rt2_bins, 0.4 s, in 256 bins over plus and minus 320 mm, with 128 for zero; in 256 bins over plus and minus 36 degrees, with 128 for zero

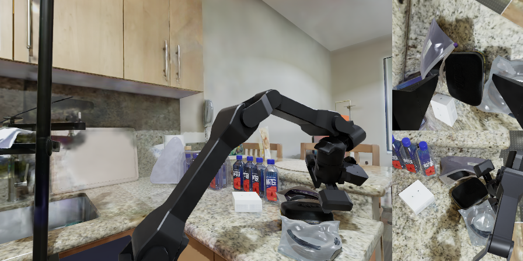R 524 -79 103, 44 29 -85, -70 -48 -53, 86. Camera -113 -290 294, 63 78 2, 78 -63 -2

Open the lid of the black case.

0 129 129 122 124 124 130 0
